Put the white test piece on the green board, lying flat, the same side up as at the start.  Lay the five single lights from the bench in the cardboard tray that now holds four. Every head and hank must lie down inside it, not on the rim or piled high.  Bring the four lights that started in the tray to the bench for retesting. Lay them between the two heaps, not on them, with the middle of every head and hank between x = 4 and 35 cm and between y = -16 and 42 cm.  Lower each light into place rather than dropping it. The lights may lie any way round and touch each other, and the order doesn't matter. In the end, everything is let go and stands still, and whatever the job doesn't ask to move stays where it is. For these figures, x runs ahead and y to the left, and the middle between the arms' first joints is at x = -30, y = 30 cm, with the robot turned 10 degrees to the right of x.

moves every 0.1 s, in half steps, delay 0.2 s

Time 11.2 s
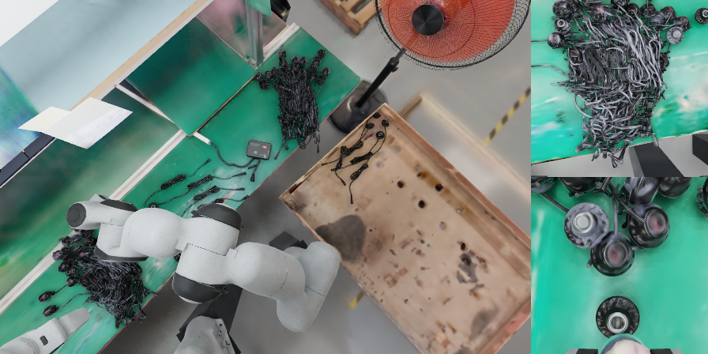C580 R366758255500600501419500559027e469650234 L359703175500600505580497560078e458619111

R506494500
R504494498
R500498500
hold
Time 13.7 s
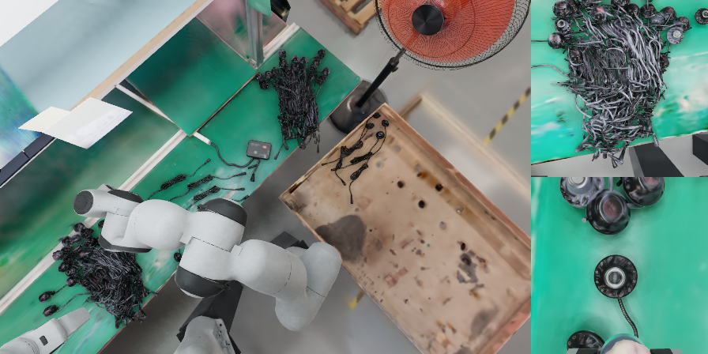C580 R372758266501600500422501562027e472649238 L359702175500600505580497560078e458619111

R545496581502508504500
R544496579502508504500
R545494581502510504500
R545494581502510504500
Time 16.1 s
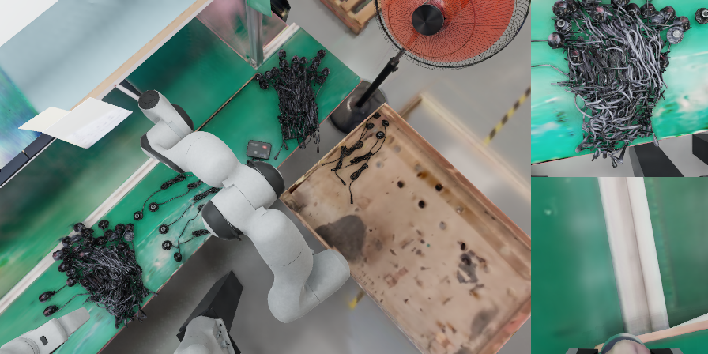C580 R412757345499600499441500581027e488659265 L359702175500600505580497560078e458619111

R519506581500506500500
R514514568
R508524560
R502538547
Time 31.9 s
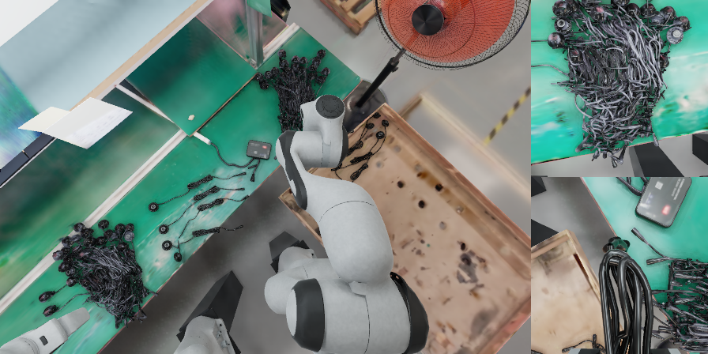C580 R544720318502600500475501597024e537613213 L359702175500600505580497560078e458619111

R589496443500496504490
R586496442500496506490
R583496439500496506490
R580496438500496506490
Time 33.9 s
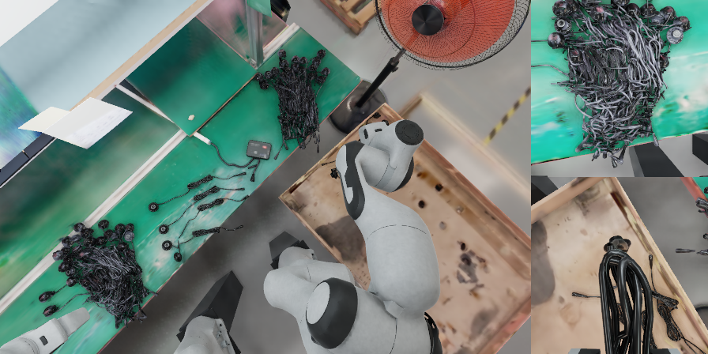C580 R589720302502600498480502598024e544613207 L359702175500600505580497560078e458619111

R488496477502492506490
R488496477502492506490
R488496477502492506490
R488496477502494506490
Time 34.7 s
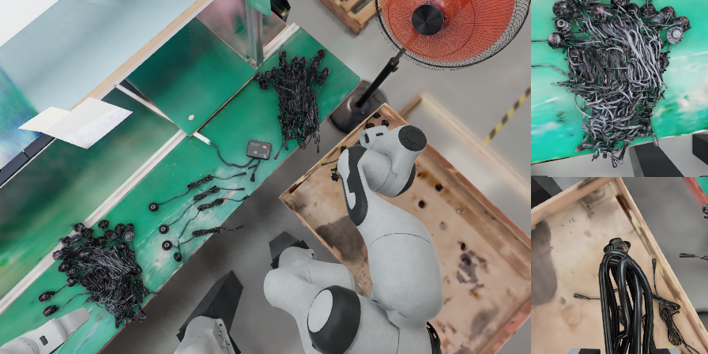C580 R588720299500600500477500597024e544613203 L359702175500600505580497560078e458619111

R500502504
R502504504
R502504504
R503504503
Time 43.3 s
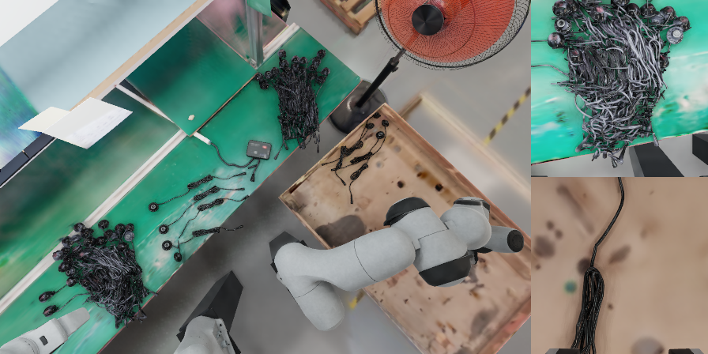C580 R693780239498600501497498600046e598661240 L359702175500600505580497560078e458619111

R404492566504468500500
R406488566506468500500
R406486566506466498500
R404486566504466498500e464440491
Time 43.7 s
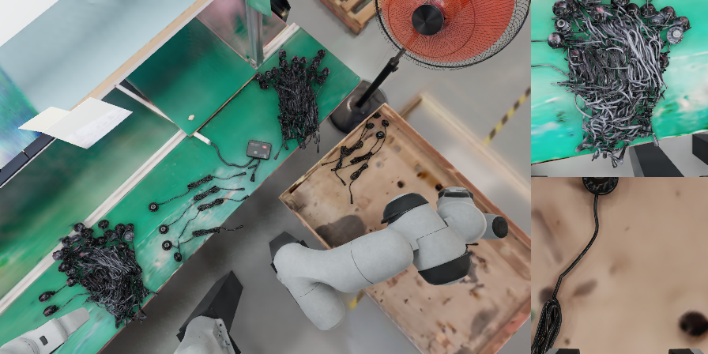C580 R683782250496600502484497599046e594656242 L359702175500600505580497560078e458619111

R406488566504466498500e467444488
R406488566506466498500
R407488563506470500500
R410488560506470500500
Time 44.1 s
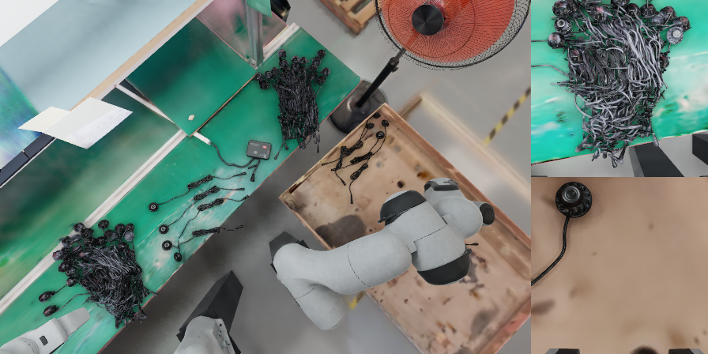C580 R673782261495600502469496595046e591652243 L359702175500600505580497560078e458619111

R408488560504468498500e473456487
R409488562504466498500e473458487
R409488562506468498500
R409488562506470500500
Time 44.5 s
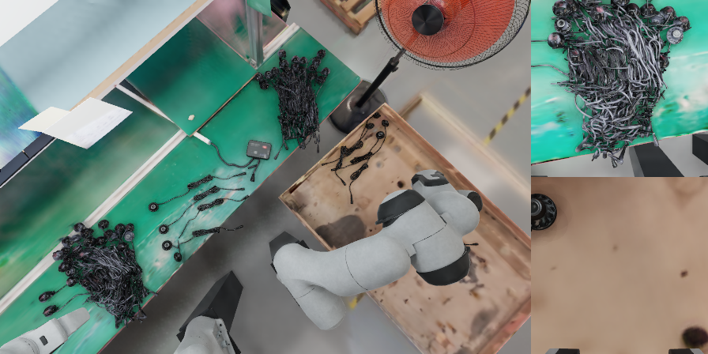C580 R663782271493600503456495589046e588649243 L359702175500600505580497560078e458619111

R410488560506470498500
R412488559506468498500e478468490
R411488561506466498500e479470491
R409488562506468498500
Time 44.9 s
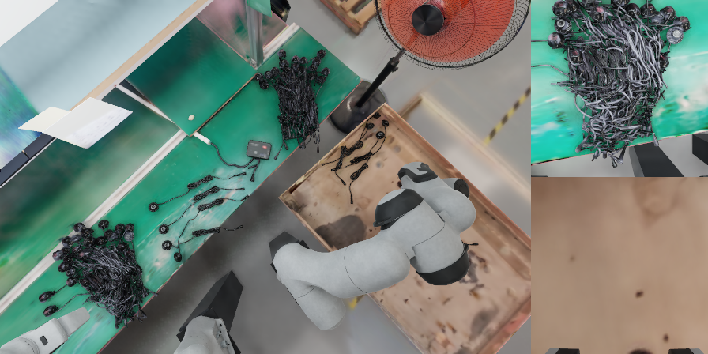C580 R653782281492600504445492583046e586647243 L359702175500600505580497560078e458619111

R412488559506470498500
R412488559504470498500
R410488560504470498500e480478498
R412490559504470498500e482480499
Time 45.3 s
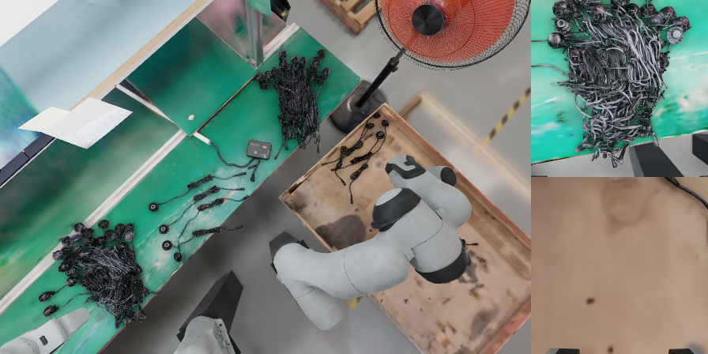C580 R643782292490599504433490574046e584645244 L359702175500600505580497560078e458619111

R411490561506470498500
R413490561506470500500
R416490557506470500500
R414492558506470498500
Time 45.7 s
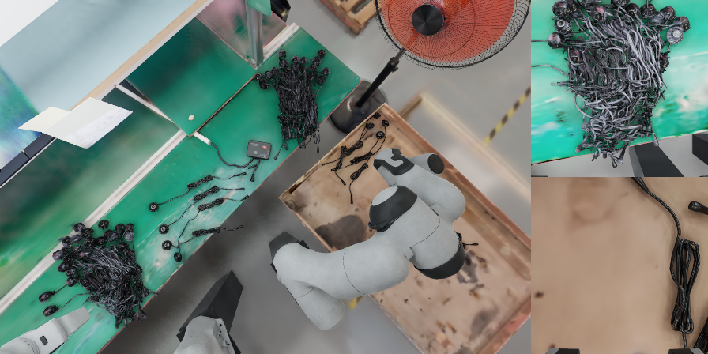C580 R632782303489599504423489563046e583645246 L359702175500600505580497560078e458619111

R413494561504468498500e484492509
R413496561504468498500e487494510
R412498563504468500500
R413500563505470502500
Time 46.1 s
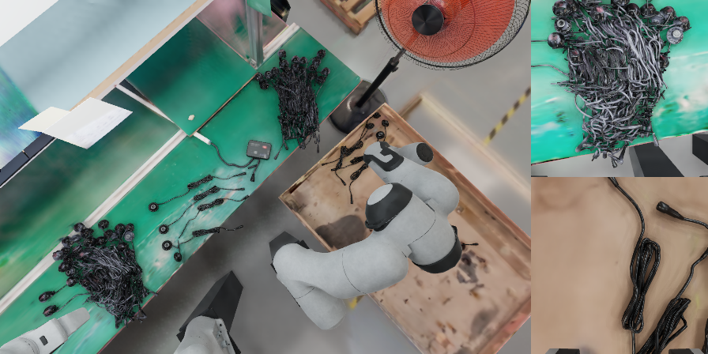C580 R623781313489599503415489552046e581645248 L359702175500600505580497560078e458619111

R417504561505470502500
R423508559503472503500
R430510556503472501500
R442510548503476501500
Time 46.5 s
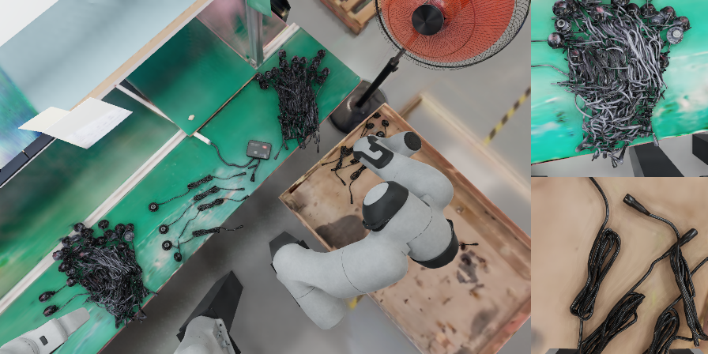C580 R612780321488599504410487541046e579645250 L359702175500600505580497560078e458619111

R457512538503480501500e508516510
R463510531503482501500e512516503
R468510527502486504500
R471510523502488504500
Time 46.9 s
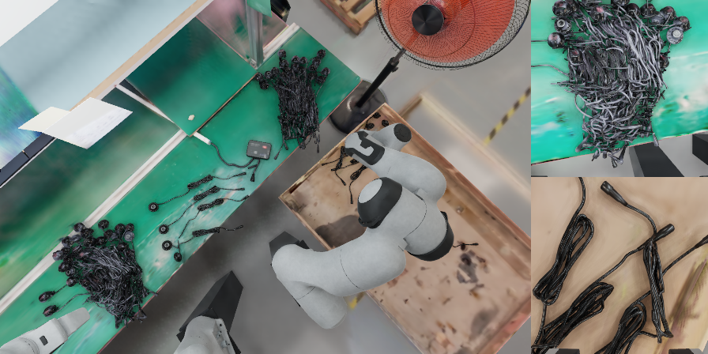C580 R606780327488599503406488532046e578646252 L359702175500600505580497560078e458619111

R473510522502490504500
R471508523502490504500
R470508521502490504500
R468508522502490504500
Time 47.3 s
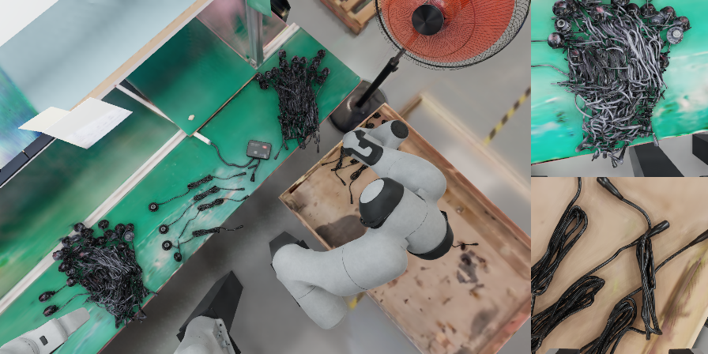C580 R604780330488599503405487529046e579647252 L359702175500600505580497560078e458619111

R472508521503490503500
R475508517503492503500
R477508512501492502500
R481508510501492502500
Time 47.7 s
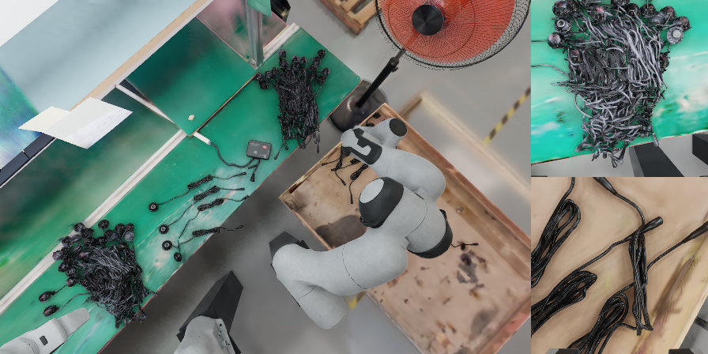C580 R603780331487599503405486527046e579648253 L359702175500600505580497560078e458619111

R482508508501492502500e507508501
R480508509501494502500e507508501
R482508508
R489506505
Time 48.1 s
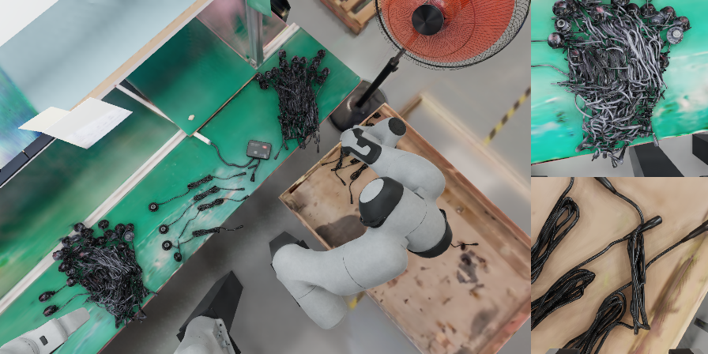C580 R601781332487599503404487525046e579648253 L359702175500600505580497560078e458619111

hold
hold
R504498498
hold
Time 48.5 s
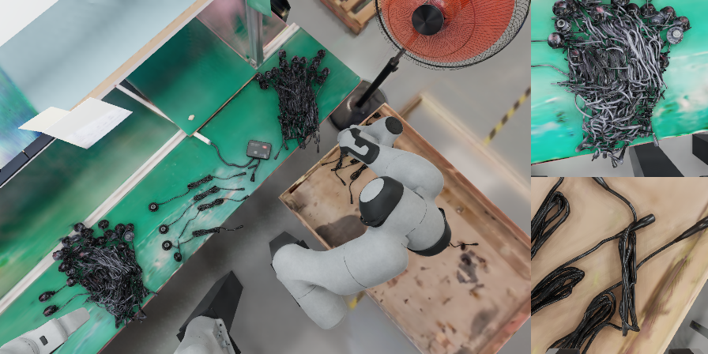C580 R600782333486599503404486524046e580649253 L359702175500600505580497560078e458619111

hold
hold
hold
hold
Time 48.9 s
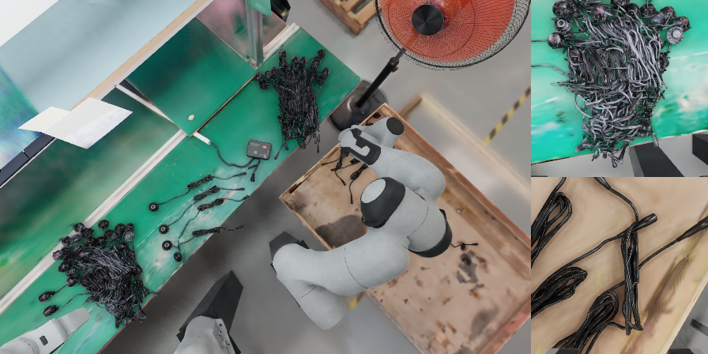C580 R600781333486599503404485525046e580649253 L359702175500600505580497560078e458619111

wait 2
R486516478500498500496
R472530455
R470534450
R470554450
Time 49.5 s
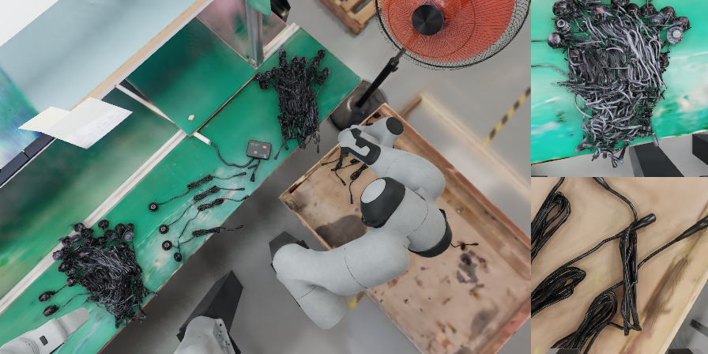C580 R599782332485599502404485524038e581649253 L359702175500600505580497560078e458619111

R472568455503500497500
R479564465
R482566477
R486564488
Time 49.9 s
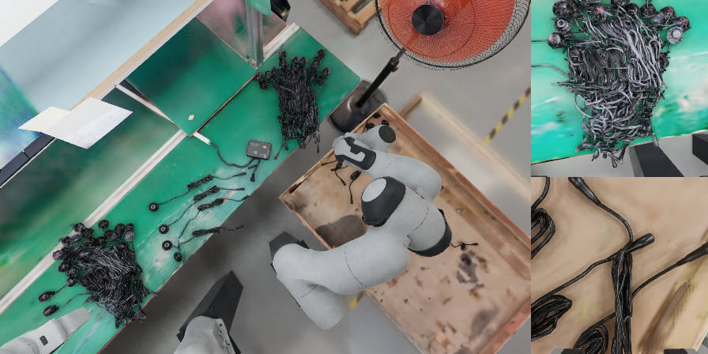C580 R595791325485599502404485524041e582652254 L359702175500600505580497560078e458619111

R490558498
R494554502
R500544506
R506538508
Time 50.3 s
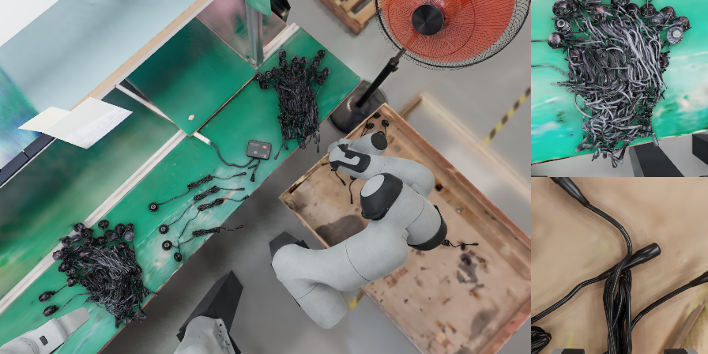C580 R592799323484599502404484524041e583657257 L359702175500600505580497560078e458619111

R508530508
R508524508
R508518508
R508514508
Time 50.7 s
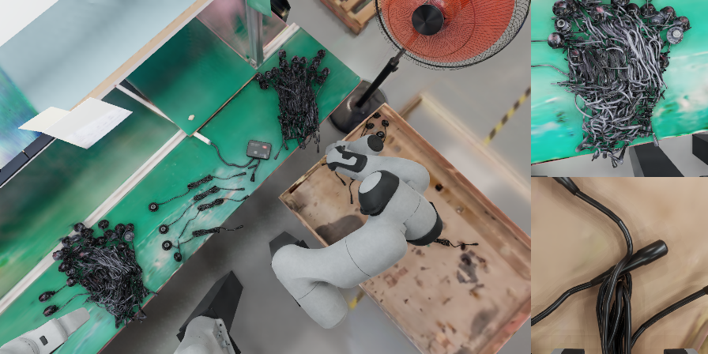C580 R591804323484599502404484524041e583660259 L359702175500600505580497560078e458619111

R509510507
R509508505
R509506505502500495493
R509506505502500495493
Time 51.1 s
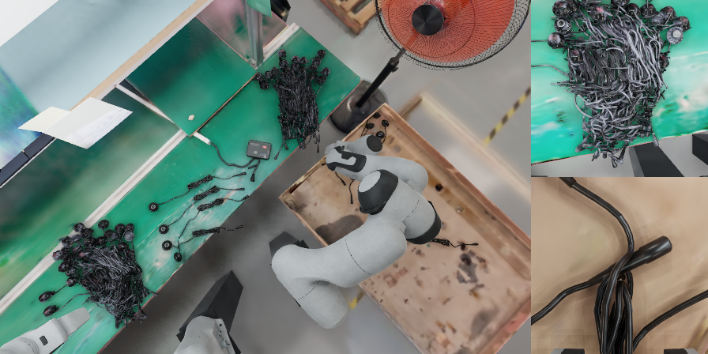C580 R591805324484599502404484524041e583661260 L359702175500600505580497560078e458619111

R506504504502500495486
R503504503501500497486
R501502502500500500486
R500500500500500500487
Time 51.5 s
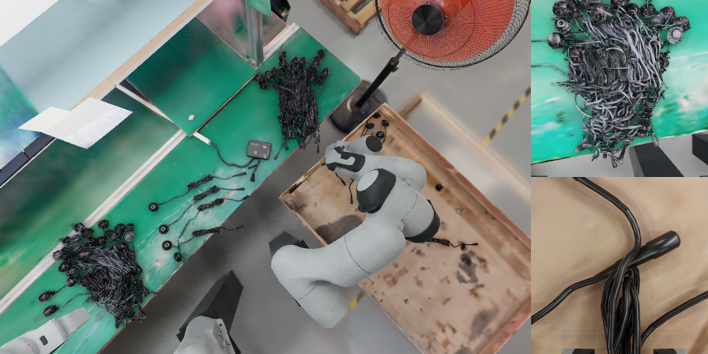C580 R592805324487599503404486524022e583662260 L359702175500600505580497560078e458619111

R502500499500500500493
R502500499500500500493
R503484501500500500493
R505466502
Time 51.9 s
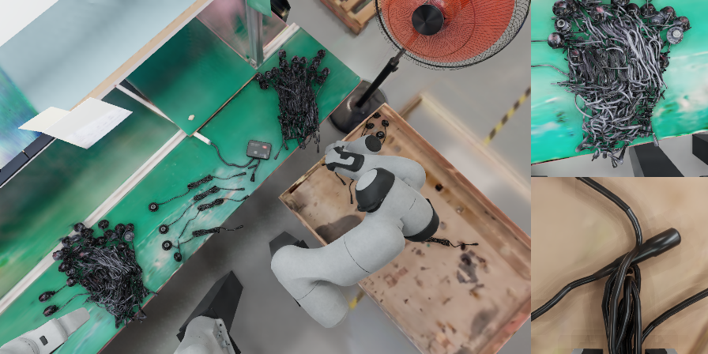C580 R592805324487599503404486523022e582662261 L359702175500600505580497560078e458619111

R509426507
R510388509
R509352507
R509330501e475380426
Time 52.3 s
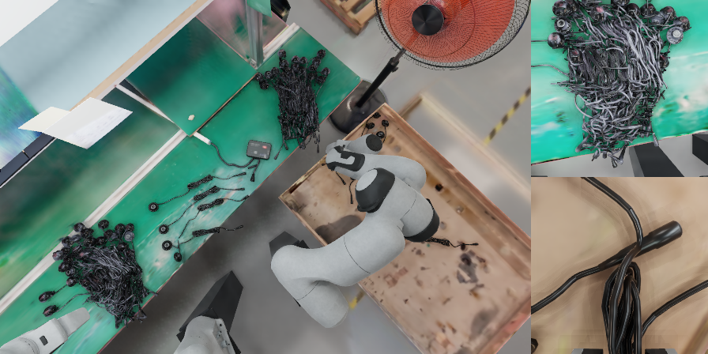C580 R593802327488599505404487523022e582659259 L359702175500600505580497560078e458619111

R504322490494504500490e465376422
R499326481494506500490
R494332476493506499490
R492338475493506499490
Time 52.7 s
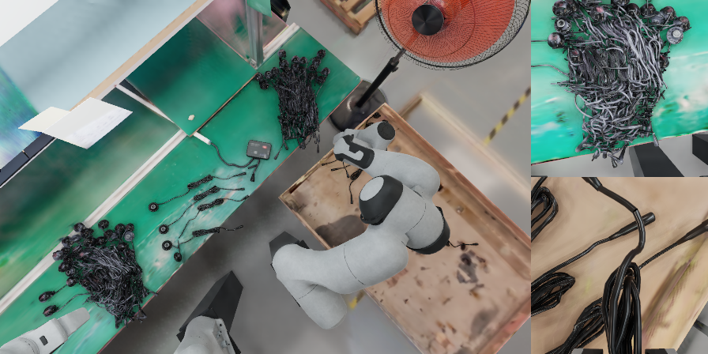C580 R598780332489599505404488524021e579647253 L359702175500600505580497560078e458619111

R487340473493506499490
R483342470493506499490
R468344461495506498490
R456348451495506498490
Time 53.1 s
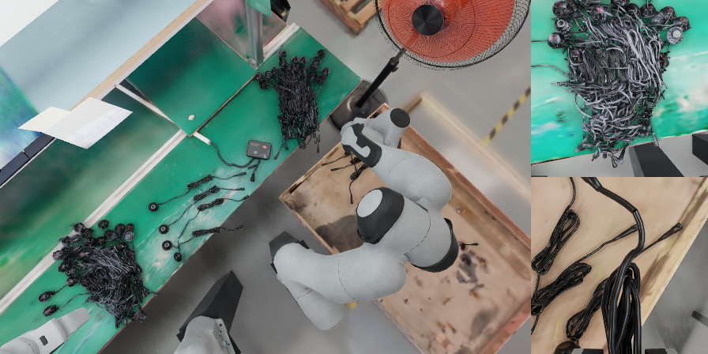C580 R599758334492600504404491527021e572635245 L359702175500600505580497560078e458619111

R434360432494506496490
R418370418492506497490
R400390401491508495490
R419426410492506497490
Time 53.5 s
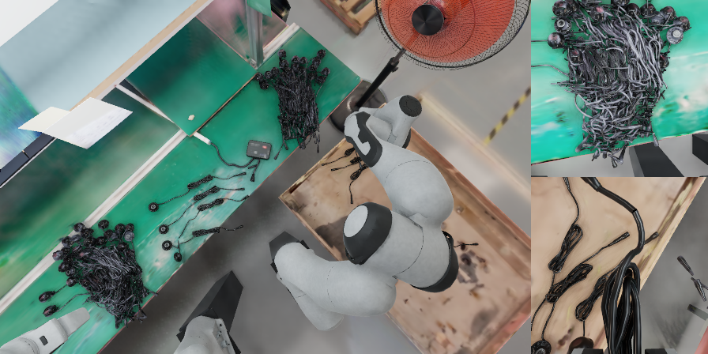C580 R594738333494600504405493530021e561625237 L359702175500600505580497560078e458619111

R416438403493506494490
R418452402494506496490
R413456402494506496490
R416458403494504496490
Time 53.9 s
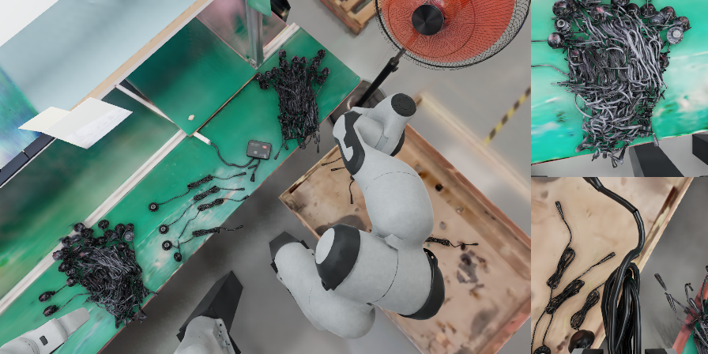C580 R583727325496600504406495533021e546617228 L359702175500600505580497560078e458619111

R419460406493504494490
R426466412493502494490
R435472419494502496490
R446478427
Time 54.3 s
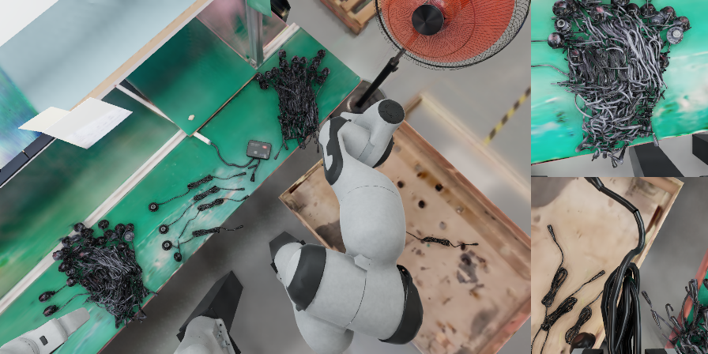C580 R573721318498600502406497535021e534614221 L359702175500600505580497560078e458619111

R455484434
R465490443
R469492448497500499490
R473494451
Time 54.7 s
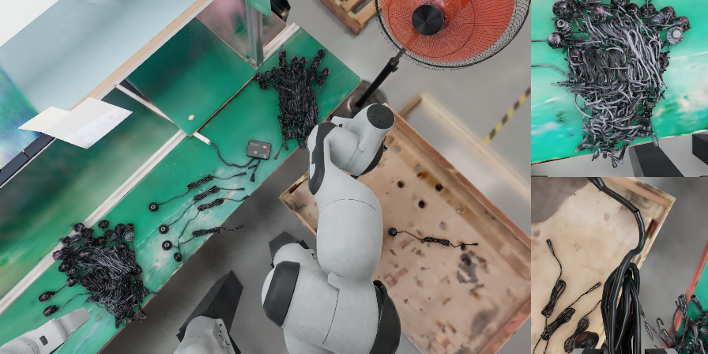C580 R567718313499600501407499536021e525613215 L359702175500600505580497560078e458619111

R471494452e458502457
R471494452e460502456
R471494452496502500490
R473494453
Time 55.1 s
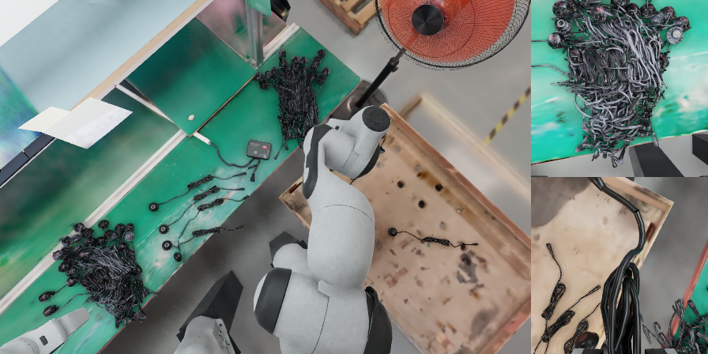C580 R565717311500600502406499535021e522613213 L359702175500600505580497560078e458619111

R479496455
R484498457
R487500460
R488502462
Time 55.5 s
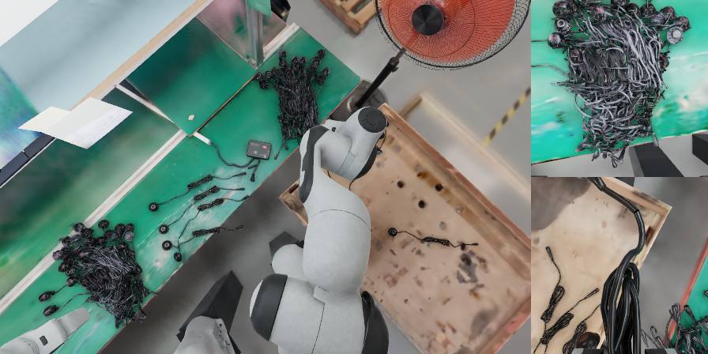C580 R563716310501600501407500535021e521613211 L359702175500600505580497560078e458619111

R489502463
R490500467
R494496476
R497494488
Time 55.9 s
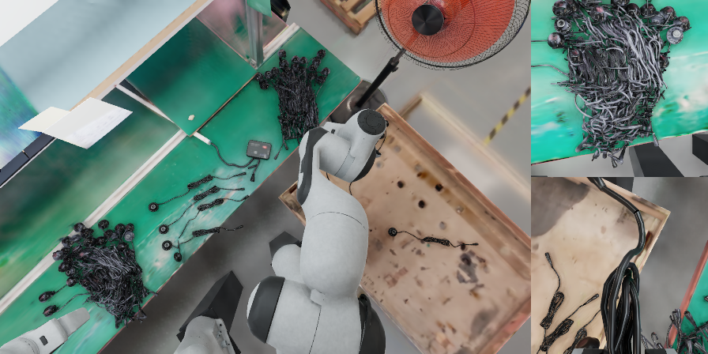C580 R562717307500600499407500537021e519613209 L359702175500600505580497560078e458619111

R498494496
hold
R502502506
R502504506
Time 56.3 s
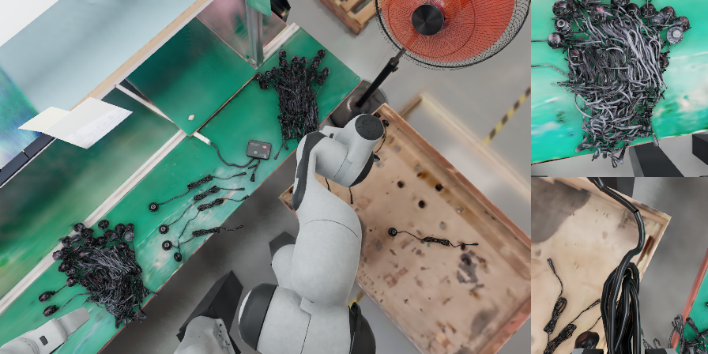C580 R561716305501600500407501537021e516614207 L359702175500600505580497560078e458619111

R502504506
R502504506
R502504506
R500504506
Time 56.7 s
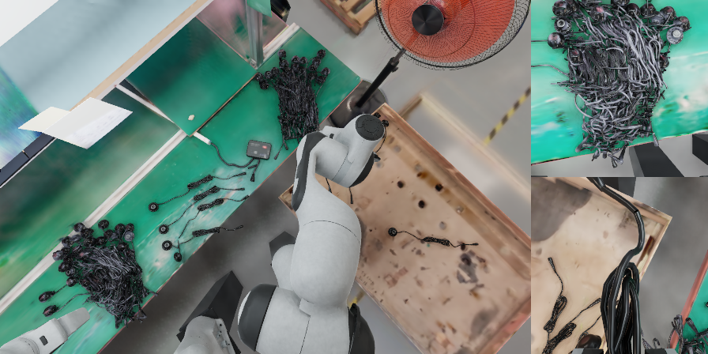C580 R562716305501600500407501537021e516614206 L359702175500600505580497560078e458619111

R500504506
R500504506
R500504506
R500504506
R502502506
R503498507
R503496507
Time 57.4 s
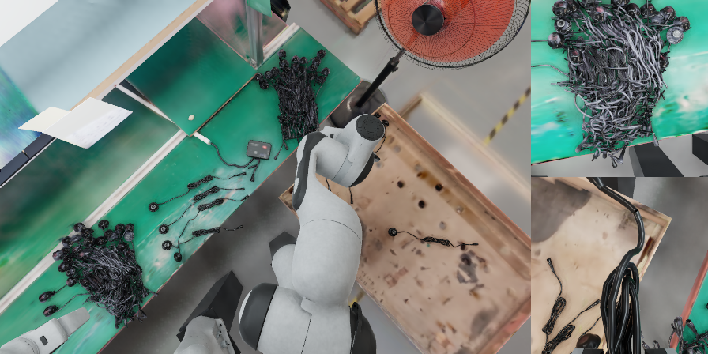C580 R561717305500600499407500537021e517614207 L359702175500600505580497560078e458619111

R502496506
hold
hold
hold
